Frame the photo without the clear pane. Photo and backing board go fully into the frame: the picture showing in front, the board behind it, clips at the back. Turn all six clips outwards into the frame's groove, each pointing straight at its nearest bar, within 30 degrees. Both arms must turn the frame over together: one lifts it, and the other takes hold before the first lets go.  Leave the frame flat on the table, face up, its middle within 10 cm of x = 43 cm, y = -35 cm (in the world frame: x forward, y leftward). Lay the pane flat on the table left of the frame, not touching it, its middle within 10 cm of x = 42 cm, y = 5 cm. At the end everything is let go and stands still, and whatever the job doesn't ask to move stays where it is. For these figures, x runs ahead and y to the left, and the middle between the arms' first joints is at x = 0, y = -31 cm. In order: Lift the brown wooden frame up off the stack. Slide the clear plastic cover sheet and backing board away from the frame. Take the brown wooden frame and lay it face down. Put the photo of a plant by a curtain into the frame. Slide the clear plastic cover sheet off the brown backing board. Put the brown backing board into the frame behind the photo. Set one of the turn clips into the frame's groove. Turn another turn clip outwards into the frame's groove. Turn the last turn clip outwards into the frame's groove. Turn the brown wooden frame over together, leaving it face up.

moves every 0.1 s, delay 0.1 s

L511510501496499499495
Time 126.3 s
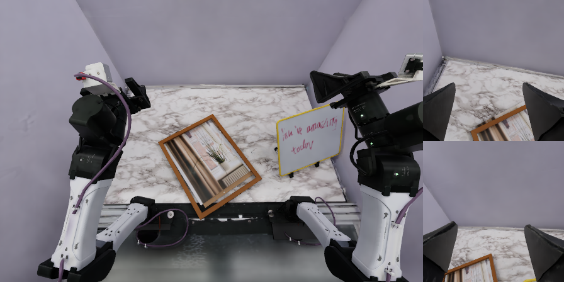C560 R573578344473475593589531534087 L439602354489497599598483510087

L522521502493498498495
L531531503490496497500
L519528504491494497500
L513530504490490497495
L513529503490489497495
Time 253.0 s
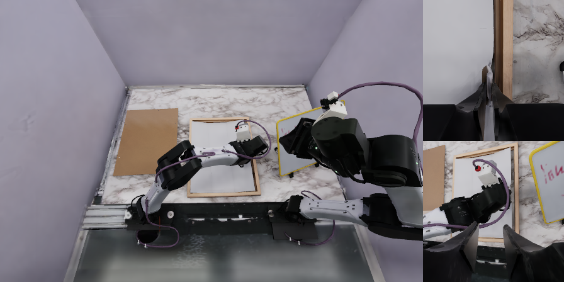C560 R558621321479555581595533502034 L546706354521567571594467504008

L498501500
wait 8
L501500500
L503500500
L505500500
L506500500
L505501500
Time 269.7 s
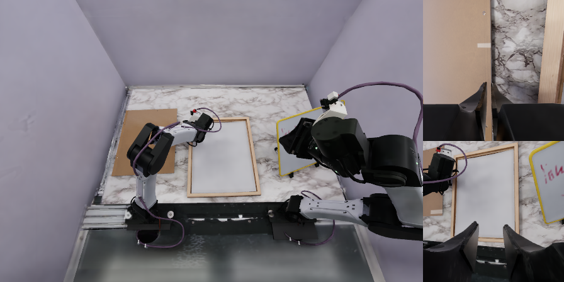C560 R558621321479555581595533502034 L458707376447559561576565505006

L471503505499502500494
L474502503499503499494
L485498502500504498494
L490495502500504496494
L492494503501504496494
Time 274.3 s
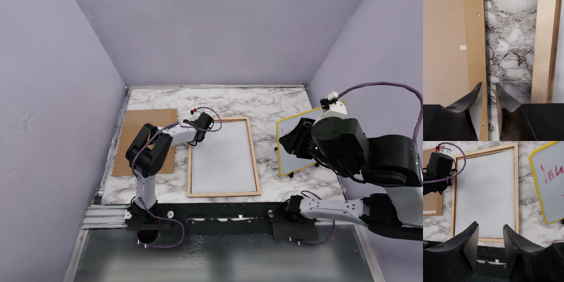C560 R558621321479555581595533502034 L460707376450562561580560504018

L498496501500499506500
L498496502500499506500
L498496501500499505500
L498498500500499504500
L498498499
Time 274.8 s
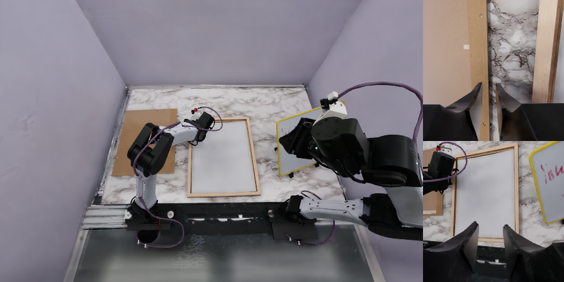C560 R558621321479555581595533502034 L460706376448560561577563504018

hold
hold
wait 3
L499506500
L498511500500501499500
L496517499
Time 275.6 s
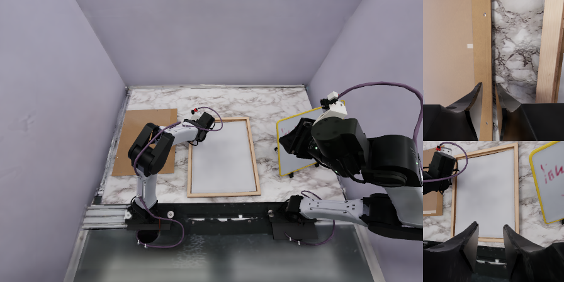C560 R558621321479555581595533502034 L459706376446559560576565505018

L494521498499502499500
L493520496
L493515496498502500500
L494511498
L490509497
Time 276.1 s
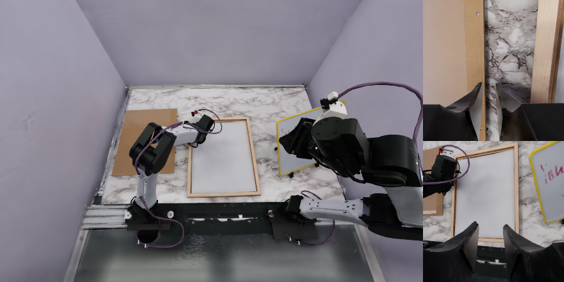C560 R558621321479555581595533502034 L459710376447558562577564505018

L487508497497502500500
L485507496497501500500
L485505497
L486504497
L486503496498502498500
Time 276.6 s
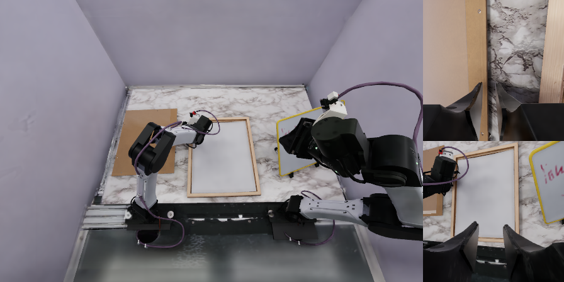C560 R558621321479555581595533502034 L457711376446557562575565505017

L488503495498502498500
L490504495497501498500
L494503496497502497500
L495503495497502497500
L495503495497502497500
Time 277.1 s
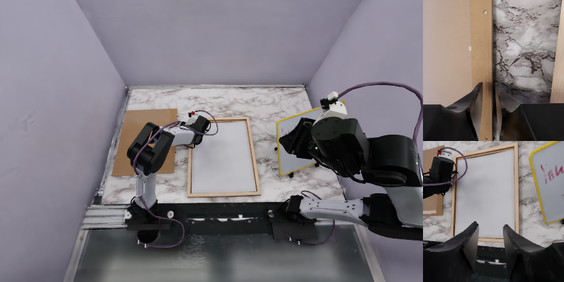C560 R558621321479555581595533502034 L455711377446556562575566505017

L495504495497502497500
L496503496497501497500
L498503497498501498500
L500503498
L500503497
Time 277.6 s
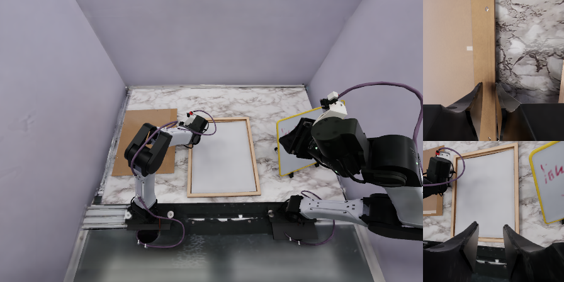C560 R558621321479555581595533502034 L453711376447558562576565504017

L500503497
L500503498
L500503498
L500503497
L500502498
L500502498
L500502498
L500502498
L500502498498500500482
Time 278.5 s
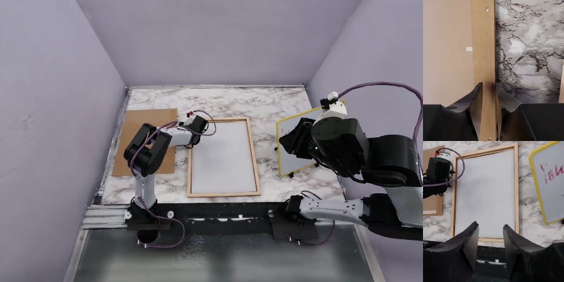C560 R558621321479555581595533502034 L453711376448558562576564504017

L500502498498500500482
L499501499499499501490
L499499500501499501493
L499499500501499501493
L499499501501499501493
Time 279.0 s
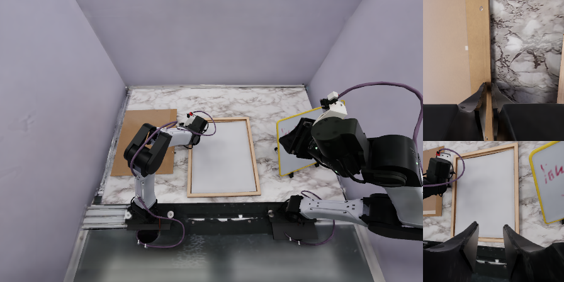C560 R558621321479555581595533502034 L454712375449560561577564502007

hold
hold
hold
L500499502
L501499502
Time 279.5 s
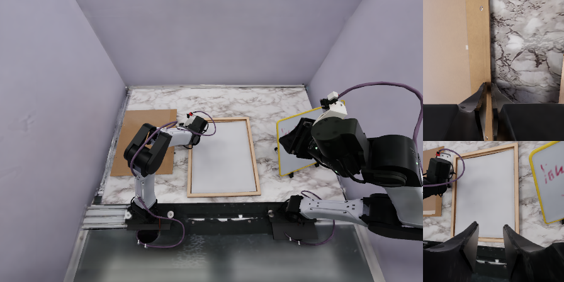C560 R558621321479555581595533502034 L453712375448560561577564502007

L501499502
L501499502
L500499502
L500499503
L500499503
L501499503
L502499502
L502499502
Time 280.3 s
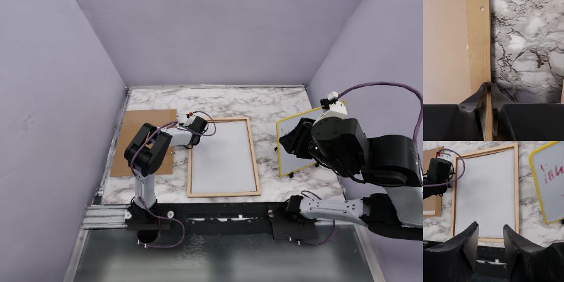C560 R558621321479555581595533502034 L453712375447559561576565503007

L502499502
L503487502
L505474502
L517469503
L529467504
L542472503
L548481501
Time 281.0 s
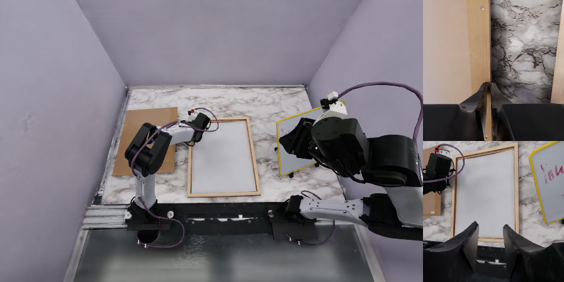C560 R558621321479555581595533502034 L458707376447560560577564504006

L532491497
L528493496
L526491497
L524489500
L525489499
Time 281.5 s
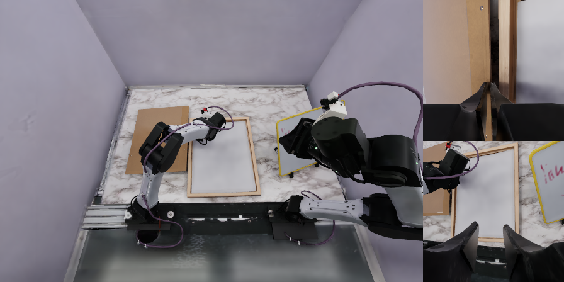C560 R558621321479555581595533502034 L473706377448561560577563502005

L522488497
L520488499
L518488500
L513488500
L509490500
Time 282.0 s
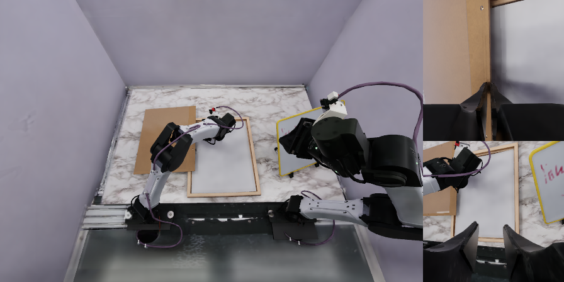C560 R558621321479555581595533502034 L482706377448561560577563502005

L507492500
L506494500
L507495501
L509495501
L509496501
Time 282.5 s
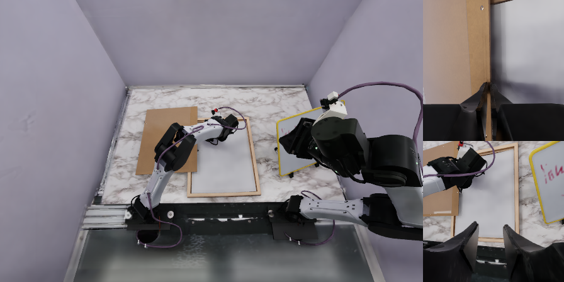C560 R558621321479555581595533502034 L484707376447560559576565503005

L509496501
L508496501
L508496501
L508496501502501498495
L507496501502501498495
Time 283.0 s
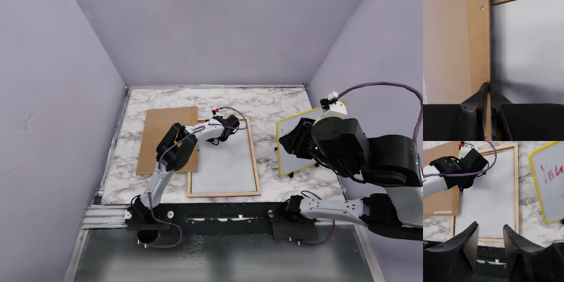C560 R558621321479555581595533502034 L484707377445559559575566503005

L508496501502501498495
L507496501502501498495
L506496501
L504496502
L501497503
L500497503
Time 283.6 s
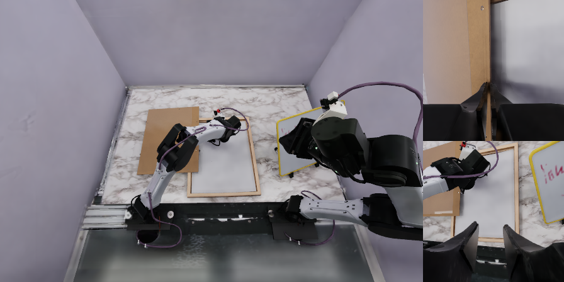C560 R558621321479555581595533502034 L486707376447559561575566503005

L500497503
L500497502
L500497502
L500497502
L500497502
L500497501
L501497501
L501497501
L501497501
L501497501
L501498500
L501497500
L501498500
L500498501
L500498501
L500498501500500499525
L501498500500500499525
L501496499505505503523
L497497496507510509500
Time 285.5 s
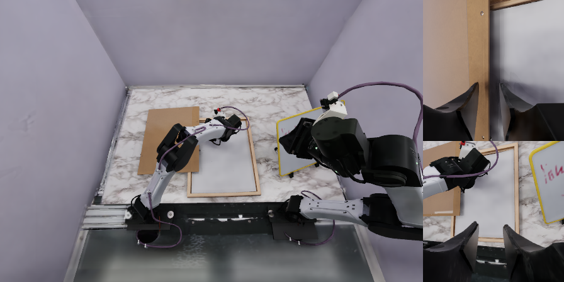C560 R558621321479555581595533502034 L488706378449559563578562506029

L494498493510513514500
L493499493511516519500
L495500497509512517500
L494500500506507514500
L493499502503503511500
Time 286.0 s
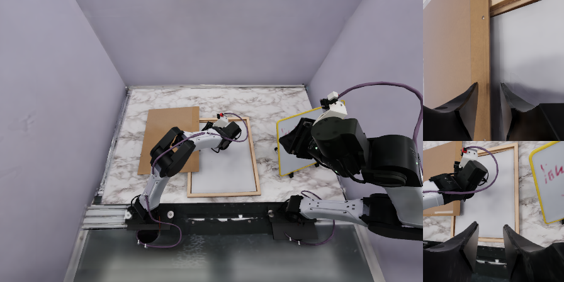C560 R558621321479555581595533502034 L489705377456547576575566503029

L490501498500501510500
L488504494498501511500
L487505493497501511500
L488505493497500510500
L491505494497500507500
